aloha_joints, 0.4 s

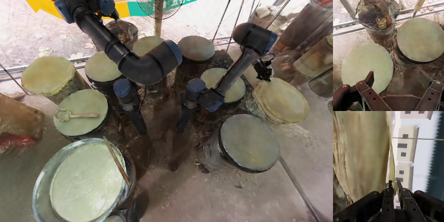R joints -137 -140 -73 -127 29 67, 122 -911 80, -95 -27 -16, -13 -12 98, 10. L joints -45 -53 -112 -84 70 40, 373 307 400, 47 0 -88, 0 -100 0, 88. Camera -513 -4 868, 44 -4 -90, -5 -100 2
[-0.791, -0.931, -1.949, -1.469, 1.230, 0.703, 1.00, -2.385, -2.442, -1.281, -2.217, 0.504, 1.171, 0.12]

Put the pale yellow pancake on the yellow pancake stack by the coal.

[-0.791, -0.931, -1.949, -1.469, 1.230, 0.703, 1.00, -2.354, -2.477, -1.296, -2.184, 0.533, 1.190, 0.00]
